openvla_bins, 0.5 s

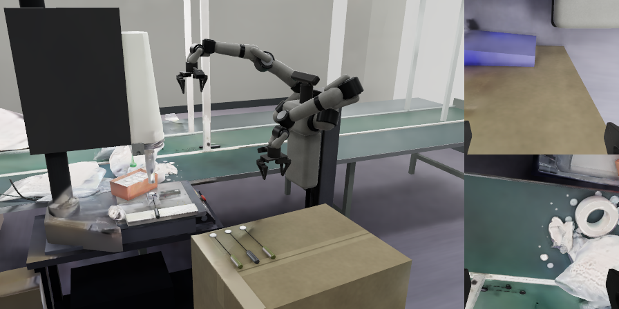R -190 -306 1952, 0 94 35, -89 15 -43, 89. L 178 90 1767, 0 94 35, 90 -16 41, 89. Base. Camera 867, 0 -94 -34

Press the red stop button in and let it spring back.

128 128 128 128 128 128 253 128 128 128 128 128 128 252 147 123 125
